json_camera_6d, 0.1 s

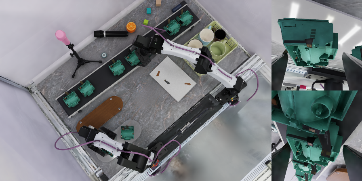R -3 -190 1387, -31 4 95, 66 73 19, 82. L -141 307 1324, 7 35 94, 51 -82 26, 82. Camera 1402, 0 -19 -98
{"right": {"position": [-0.003, -0.190, 1.387], "rotation": [0.689, -0.681, 0.249, 0.656, 0.731, 0.185], "gripper": 0.082}, "left": {"position": [-0.141, 0.307, 1.324], "rotation": [-0.859, -0.455, 0.236, 0.507, -0.821, 0.264], "gripper": 0.082}}

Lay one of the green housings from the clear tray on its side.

{"right": {"position": [-0.004, -0.191, 1.386], "rotation": [0.687, -0.682, 0.250, 0.657, 0.730, 0.188], "gripper": 0.083}, "left": {"position": [-0.147, 0.308, 1.328], "rotation": [-0.864, -0.453, 0.220, 0.501, -0.821, 0.276], "gripper": 0.083}}
